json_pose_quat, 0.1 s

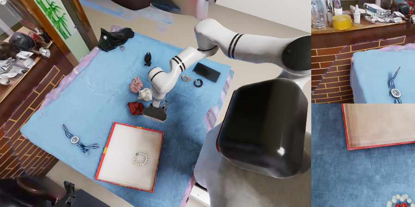R 308 -128 19, 0 0 -100, 99 17 0, 45. L 427 332 231, 79 -20 -57, -24 -97 1, 64. Camera 198 121 756, 18 -36 -92, -89 -46 0
{"right": {"position": [0.308, -0.128, 0.019], "rotation": [0.000, 0.646, 0.763, -0.001], "gripper": 0.045}, "left": {"position": [0.427, 0.332, 0.231], "rotation": [0.060, 0.880, -0.106, 0.458], "gripper": 0.064}}

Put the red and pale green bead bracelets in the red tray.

{"right": {"rotation": [0.001, 0.643, 0.766, -0.001], "gripper": 0.039}}
